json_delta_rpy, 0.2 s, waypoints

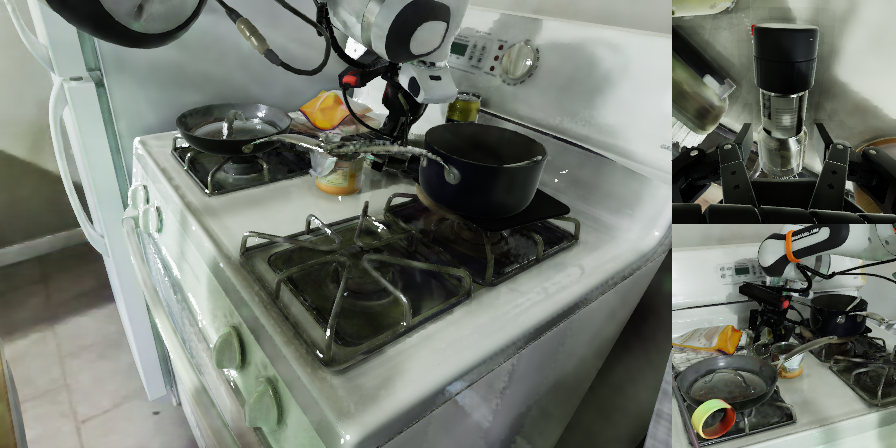R 770 167 21, 3 26 -96, -88 -46 -15, 61. Camera 227 -363 342, 54 66 -53, 79 -61 5

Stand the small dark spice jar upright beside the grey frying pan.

{"arm": {"position": {"x": 0.2, "y": 0.1, "z": 0.7}, "rotation": {"roll": 0.0, "pitch": 0.0, "yaw": 0.2}, "grip": 0.19}}
